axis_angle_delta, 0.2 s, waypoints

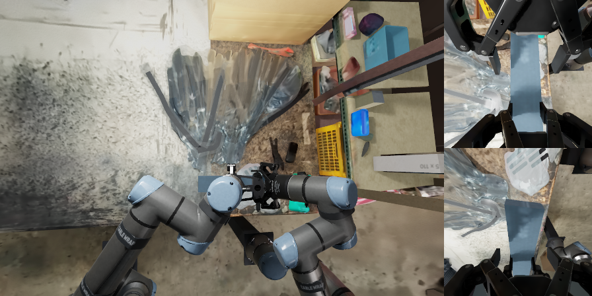R 379 -201 422, 1 50 -87, -100 0 0, 87. L 380 -137 399, -1 -26 -97, -100 0 1, 50. Camera 450 22 1197, 7 -15 -99, -1 -99 15

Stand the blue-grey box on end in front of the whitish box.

right position: -0.1 0.1 0.0; rotation: -0.38 0.70 0.60 0.3; gripper: 8.7
left position: 0.1 -1.4 2.5; rotation: 0.24 -0.93 0.29 0.5; gripper: 1.0
